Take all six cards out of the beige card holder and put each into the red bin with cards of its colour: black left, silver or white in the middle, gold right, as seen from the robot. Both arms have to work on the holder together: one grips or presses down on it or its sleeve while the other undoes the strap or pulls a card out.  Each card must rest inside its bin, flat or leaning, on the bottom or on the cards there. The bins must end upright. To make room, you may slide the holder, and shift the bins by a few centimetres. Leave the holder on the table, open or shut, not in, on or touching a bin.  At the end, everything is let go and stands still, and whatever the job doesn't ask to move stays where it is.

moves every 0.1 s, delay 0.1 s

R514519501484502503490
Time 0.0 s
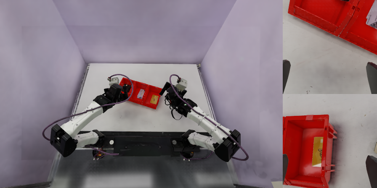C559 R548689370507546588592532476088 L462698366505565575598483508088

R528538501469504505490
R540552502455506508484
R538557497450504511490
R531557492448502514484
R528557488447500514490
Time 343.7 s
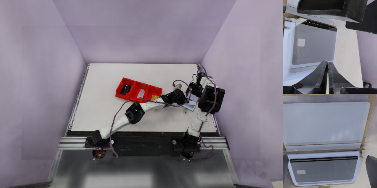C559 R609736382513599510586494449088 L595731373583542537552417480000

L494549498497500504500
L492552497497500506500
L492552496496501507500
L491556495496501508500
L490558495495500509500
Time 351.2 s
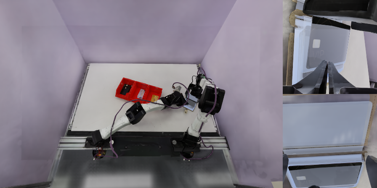C559 R608739381514598511585494447088 L596737372585540535549416478000

R501498501502504501500 L485549496494498513500
R500498501503504501500 L485549496494498513500
R500498501503504501500 L485549496494498513500
R500498501503505501500 L485549496494498513500
R500498500503505501500 L485549496494498513500
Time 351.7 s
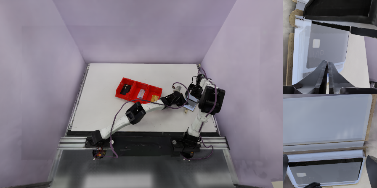C559 R608739380513599510583495445088 L596737372585540535549415478000

R499498500504505502500 L485549496494498513500
R499498500504505502500 L485549496494498513500
R499498500504505502500 L485549496494498513500
R499499502503505501500 L485549497494498513500
R499500503503504501500 L485549497494498513500
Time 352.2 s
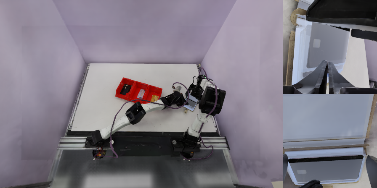C559 R608738379512599510582496443088 L596737372585540535549415478000

R499500504503504501500 L484549497494498513500
R499500504503504501500 L485549497494498513500
R499500504503504501500 L484549497494498513500
R500500504503502500500 L484549497494498513500
R501501505503501500500 L484549497494498513500
R502501506503499499500 L485549497494498513500
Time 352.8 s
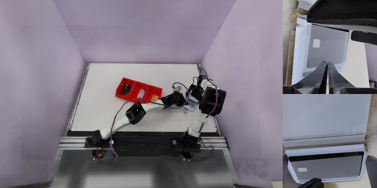C559 R607738378511599510579497439088 L596737372585540535548415478000

R503500507503499499500 L485549497494498513500
R503500507503499499500 L484549497494498513500
R503500506 L484549497494498513500
R502500506 L484549497494498513500
R502500506 L484549497494498513500
R502500506 L485549497494498513500
R502500505 L485549497494498513500
R502500505 L484549497494498513500
R502500505 L484549497494498513500
R502500505 L485549497494498513500
R502500505 L484549497494498513500
R501500504 L484549497494498513500
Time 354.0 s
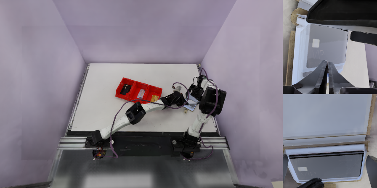C559 R607738378510599511579498439088 L596737372585540535548415478000

R501500502 L484549497494498513500
L484549497494498513500
L484549497494498513500
L484549497494498513500
L485549497494498513500
R500499501 L485549497494498513500
R500498501500500499500 L485548497494498513500
R500497501 L485548497494498513500
R500496500499500498500 L485547497495498513500
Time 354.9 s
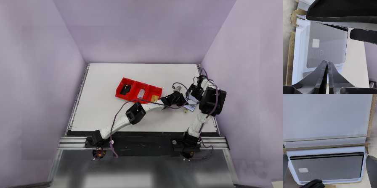C559 R607738379511599512579499439088 L596737372585539535548415478000

R500495500 L485547497495498513500
R500494500498500497500 L485548497494498513500
R501494501498499497500 L484548497494498514500
R501494501498498497500 L484549496494498514500
R501494502498497497500 L484548497494498513500
R501495501497497497500 L485547497495498513500
R501496500497496496500 L485548497494498513500
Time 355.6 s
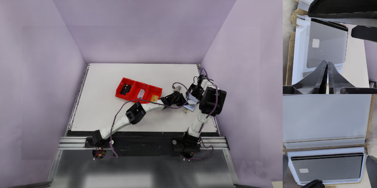C559 R608737379511599513579499439088 L596737372585539535548415478000

R501496500496495496500 L484549496494498514500
R500498498496495497500 L484548496494498514500
R500498499496495497500 L484548496494498513500
R500499498495496497500 L485548497494498513500
R500499498495496498500 L485548497494498513500
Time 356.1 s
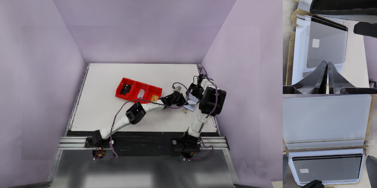C559 R608737380513598513581497442088 L596737372585539535548415478000

R499499497495497498500 L484548496494498514500
R499500495495498498500 L484548496494498514500
R498500494495498499500 L484548496494498513500
R499500495496499499500 L485547497494498513500
R500500497 L485548497494498513500
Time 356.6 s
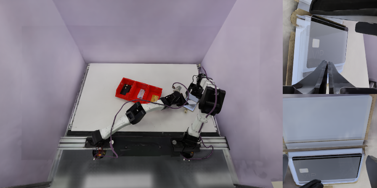C559 R608736380514598511583494444088 L596737372585539535548415478000

L484549496494498514500
L484548497494498513500
L484548497494498513500
L484548497494498513500
L484549496494498514500
L484549496494498514500
L484549496494498514500
R499501502 L484548496494498513500
R499501502 L485548497494498513500
L484548497494498513500
L484548496494498514500
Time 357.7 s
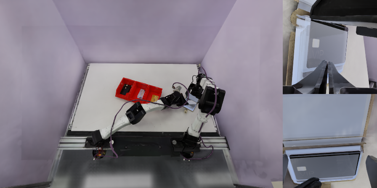C559 R608736379515598509583493444088 L596737372585539535548415478000

L484549496494498514500
L484549496494498514500
L485548496494498513500
L485548497494498513500
L484548497494498513500
L484548496494498514500
L484548497494498514500
R500501501 L484549496494498514500
R500502500 L485547497494498513500
R500503500 L485547497495498513500
R500503499 L485547497495498513500
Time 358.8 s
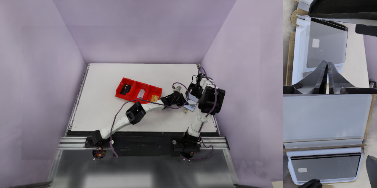C559 R608737380515598510583493444088 L596737372585539535548415478000

R499504499 L485548497494498513500
R499504498 L484548496494498513500
R499505498 L484548496494498514500
R499505497 L484549496494498514500
R499505497 L484549497494498514500
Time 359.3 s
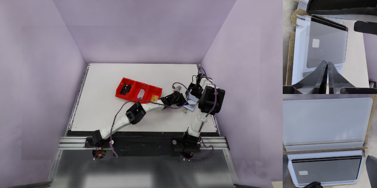C559 R608737381515598510583493444088 L596737372585539535548415478000

R499505496 L485548496494498513500
R499504496 L485548497494498513500
R499504496 L485547497495498513500
R498504496 L484548497494498513500
R499504496 L484548496494498513500
R499504496 L484549496494498514500
R499504496 L484549496494498514500
R499504496 L484549496494498514500
R498504496 L484548496494498514500
R498503497 L484548497494498513500
R498500498 L485547496494498513500
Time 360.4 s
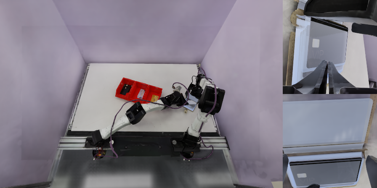C559 R609738380516598510583492444088 L596737372585539535548415478000

L485547496494498513500
L484548496494498514500
L484548496494498514500
R499499499 L484548496494498514500
R501500498 L485548497494498513500
R503499497 L485547497495498513500
R505499496 L485547497495498513500
R507499495 L485548497494498513500
R508499495 L484548497494498513500
R507499495 L484548496494498514500
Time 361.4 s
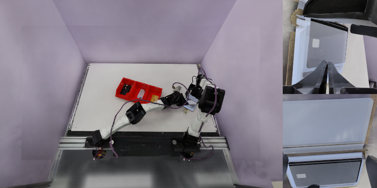C559 R609739380515598510583493444088 L596737372585539535548415478000

R507499495 L484548496494498514500
R507499495 L484549496494498514500
R507499495 L484548497494498513500
R507499495 L485547497495498513500
R507499494 L485548496494498513500
R507499495 L484549496494498514500
R507499495 L484549496494498514500
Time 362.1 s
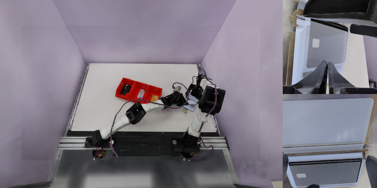C559 R609739380514599510583494444088 L596737372585539535548415478000

R507499495 L484548497494498514500
R507499495 L484548497494498513500
R507499495 L485548496494498513500
R507499495 L484547497495498513500
R507499495 L484548496494498514500
R507499495 L484549496494498514500
R507499495 L484549496494498514500
R507499495 L484548497494498513500
R507499495 L484548497494498513500
R507499495 L484548497494498513500
R507499495 L484549496494498514500
R507499495 L484548496494498514500
R507499495 L484549496494498514500
R507499495 L484548497494498514500
R507499495 L484548497494498513500
R507499495 L485547497494498513500
R507499495 L485547497495498513500
R507499495 L484548496494498514500
R507499495 L484548496494498513500
R507499495 L484548496494498514500
R507499495 L484548496494498513500
R507499494 L484549496494498514500
R507499494 L484548496494498514500
R507499494500500499500 L484549496494498514500
R507498494 L484548497494498514500
R507498494500501500500 L485547497494498513500
R507498493 L485547497495498513500
R507498493500501500500 L485547497495498513500
R507498493500501500500 L485547496494498513500
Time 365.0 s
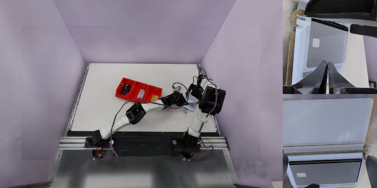C559 R609739380512599512583496444088 L596737372585539535548415478000

R507498493500502500500 L484548496494498514500
R507495493 L484548497494498514500
R507494493500502499500 L484548496494498514500
R506494493 L485547497495498513500
R506494494 L485547497495498513500
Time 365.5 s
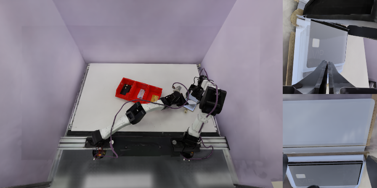C559 R609740379509599513582500442089 L596737372585539535548415478000

R505494495500502499500 L484547497495498513500
R504494495 L484548497494498514500
R503494495 L484548497494498514500
R503494496 L484548497494498514500
R502495497 L484547497495498514500
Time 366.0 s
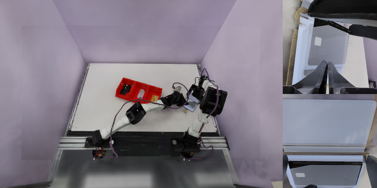C559 R610739379509599514581501441089 L596737372585539535548415478000

R501497498 L484547497495498514500
R501498499 L484547497495498514500
L484547497495498514500
L484547498495498514500
L484547497495498514500
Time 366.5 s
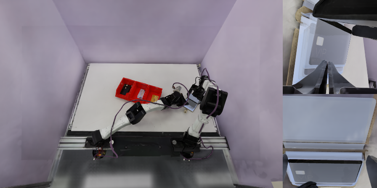C559 R610738379510598514581500441089 L596737372585539535548415478000

L484547498495498514500
L484547498495498514500
L484547498495498514500
L484546498495498514500
L484547498495498514500
L484547497495498514500
R500500499500501501500 L484547498495498514500
L484547497495498514500
R499500499500503501500 L484547497495498514500
R499500499501503501500 L484547497495498514500
R499500499501504502500 L484547497495498514500
R499500499501504502500 L484547498495498514500
R498500498501504502500 L484547498495498514500
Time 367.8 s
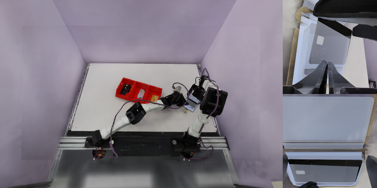C559 R610738378510598514579500439089 L596737372585539535548415478000

R498500499501503502500 L484547498495498514500
R497500499 L484547497495498514500
R497500499501501502489 L484547497495498514500
R497501499501501502489 L484547497495498514500
R497501499501500502491 L484547498495498514500
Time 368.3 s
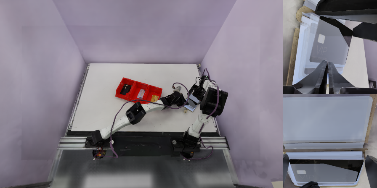C559 R610738378511598514577501437085 L596737371585539535547415478000

R497501499501500502494 L484547498495497514500
R497501499500500502494 L484547498495498514500
R497501499500499502494 L484547498495498514500
R496502500500499502504 L484547498495497514500
R496502500 L484547498495497514500
R496502500 L484547498495498514500
R496502500 L484547498495498514500
R496501500 L484547498495497514500
R496501500 L484547498495497514500
R496501500 L484547498495498514500
R497501500 L484547498495498514500
R500500500500500500500 L484546498495498514500
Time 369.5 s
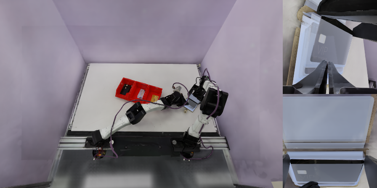C559 R610737378511598515577501436084 L596737371585539535547415478000

L484547498495497514500
L484547498495497514500
L484546498495497514500
L484546498495497514500
L484547498495498514500
L484547498495498514500
L484547498495498514500
L484547498495497514500
L484546498495498514500
L484547498495498514500
L484547498495497514500
R501499503 L484547498495497514500
R503499506 L484547498495498514500
R504499509 L484547498495498514500
R506498511 L484547498495498514500
R510498516500499500500 L484547498495498514500
R513498521501498500500 L484547498495498514500
R517497526502496499500 L484547498495497514500
R520496529503495498500 L484547498495497514500
R522495533505492497500 L484547498495497514500
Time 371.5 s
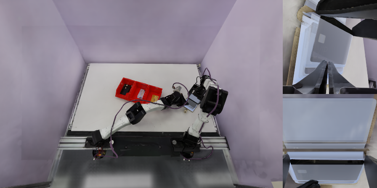C559 R611738379506599509578501437084 L596737371585539535547415478000

R525494536507491496500 L484547498495498514500
R522495532507492495500 L484547498495498514500
R518493528506492495500 L484547498495498514500
R516491527505491495500 L484547498495498514500
R516486527505491495500 L484547498495498514500
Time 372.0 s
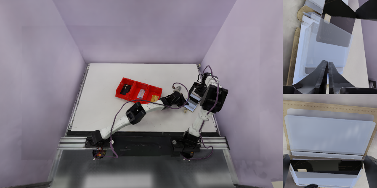C559 R614736384504599511582503443084 L596737371585539535547415478000

R514481527506492495500 L484546498495497514500
R512486523506494495500 L484547498495498514500
R509491520505496496500 L484547498495498514500
R509496518505498496500 L484547498495498514500
R509496518505499496500 L484547498495498514500
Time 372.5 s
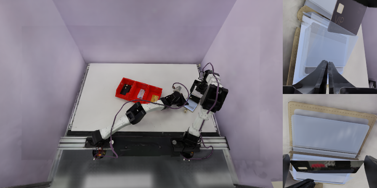C559 R615732386504599511586502450084 L596737371585539535547415478000

R509497519506499496500 L484547498495498514500
R508497519506499496500 L484546498495498514500
R508498518505500496500 L484547498495498514500
R507500514504500497500 L484546498495498514500
R506502511503501497500 L484547498495498514500
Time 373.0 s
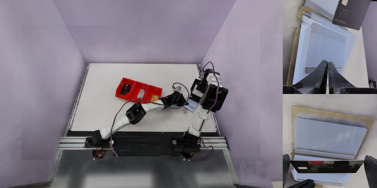C559 R617731389505599513587502451084 L596737371585539535547415478000

R504502507503500498500 L484547498495498514500
R502500504 L484547498495498514500
R501500503 L484547498495498514500
L484546498495498514500
R499500498 L484547498495498514500
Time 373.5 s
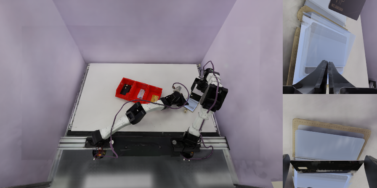C559 R618732391507598516587502451084 L596737371585539535547415478000

R498500497 L484546498495497514500
R498500497 L484546498495498514500
R498500497 L484547498495498514500
R498500497 L484547498495498514500
R498500497 L484547498495498514500
R499499499 L484546498495498514500
R499498500 L484546498495498514500
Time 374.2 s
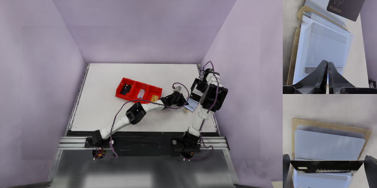C559 R618732391507599516587502450084 L596737371585539535547415478000

R500497501 L484546498495498514500
R500497500 L484547498495498514500
R500497500 L484546498495498514500
R500497501 L484546498495497514500
R500497501 L484547498495498514500
R500497501 L484546498495498514500
R500497500 L484546498495498514500
R500497500 L484547498495498514500
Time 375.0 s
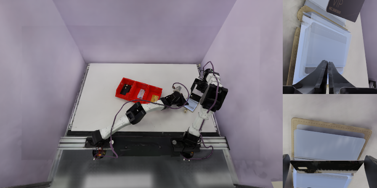C559 R618733391507599516587502450084 L596737371585539535547415478000

R500497501 L484546498495498514500
R500497501 L484546498495498514500
R500498500 L484547498495498514500
R500497500 L484546498495498514500
R500498500 L484546498495498514500
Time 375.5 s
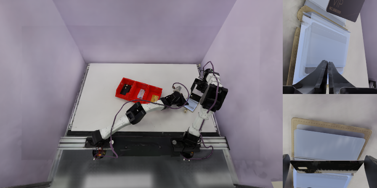C559 R618732391507598516587502451084 L596737371585539535547415478000

L484546498495497514500
L484546498495498514500
L484547498495498514500
L484546498495498514500
R498491500503499498500 L485528498496497512500
R496480500507497496500 L486510497496497510500
R495472500510495494500 L487493497497496508500
R494468503512493492500 L489475497498496506500
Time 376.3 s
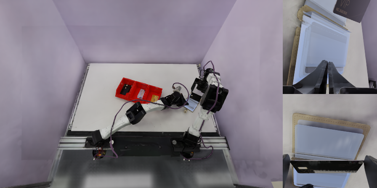C559 R617729390508598518587502451084 L596738371585539535548415479000

R495472507513493492500 L492459499499495503500
R496480508512493493500 L496445500501496500500
R496486507511493494500 L499445501502497498500
R497486507511493494500 L501445502503497496500
R496484509512493495500 L494425505504498493500
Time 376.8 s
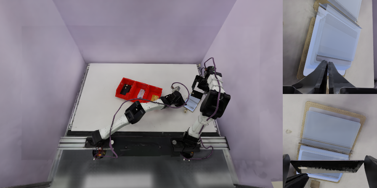C559 R615718389513594532591502458084 L592738371580548536556419483000

R495481510513493495500 L485406508505498491500
R494481511514492495500 L473389512505498490500
R492482511513492495500 L469372516507499488500
R480486512513490496500 L455371526507499488500
R469489515512489497500 L442383530505500491500
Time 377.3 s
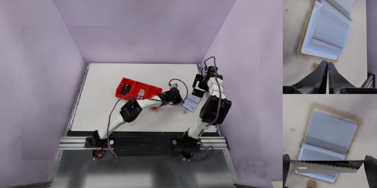C559 R614709389517587545594500465084 L583725372577551537559421486000

R448495516510485499500 L432406518503501495500
R434498518509483500500 L429422506502502497500
R423502519508482501500 L430441480502503499500
R418504518508482502500 L433449462504504498500
R418504518508484503500 L436456444505504497500
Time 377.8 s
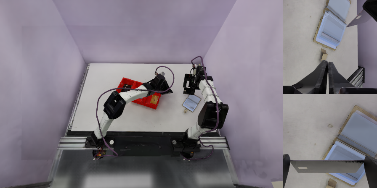C559 R591706391507583555599500487084 L554707379573555539563423491000

R418504517508485503500 L439457439507503494500
R419503518508486503500 L441458440509502492500
R419503518507487503500 L443460441510501492500
R419506518507487503500 L444463443510500492500
R418508520506487503500 L443467445510499493500
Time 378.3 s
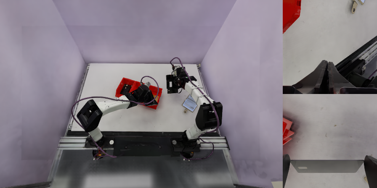C559 R558706393489579560599502514084 L525706353570561536568427492000

R417507524506487503500 L442473446509498494500
R415503526507487503500 L439479446508498496500
R414501526508487504500 L459483463506498497500
R413502524508487504500 L478486482504498497500
R412504522507487504500 L496489498502497498500
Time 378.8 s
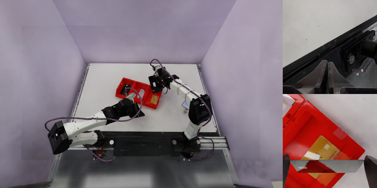C559 R526708395474577558593503537084 L503701332572557540566426486000

R412505522507486504500 L500493502501498498500
R411506521507486504500 L501490501502498497500
R411507519507485503500 L502485501502499495500
R410507518506484503500 L502485501502499495500
R410509515506482502500 L503486500502499495500
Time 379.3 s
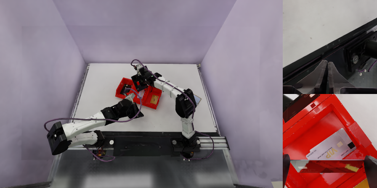C559 R493707400460572557583503555084 L502702332570559541568428487000

R412512511504482501500 L503489501502499496500
R414516507502481500500 L503492501501500497500
R441519503500486498500 L503495502
R470522497498491497500 L502496502
R497527492495496494500 L502496501
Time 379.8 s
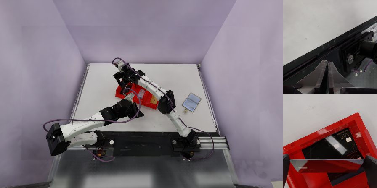C559 R461705406445564554570500571084 L502700332571556542566426486000

R502519497496499496500 L502497501
R500515501 L501498500
R498512502
R497511504
R497510504
